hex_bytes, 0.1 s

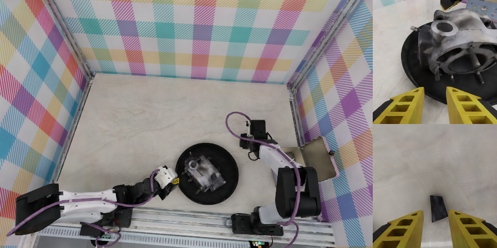R 299 949 437, 5 86 51, 99 0 -10, 28. L -37 908 250, 70 47 54, 61 0 -80, 25. Camera 1000, 1 88 48, 100 -1 0

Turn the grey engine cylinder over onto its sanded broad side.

7F580484582B7F67BD9E27D080283E8137DA805BE9
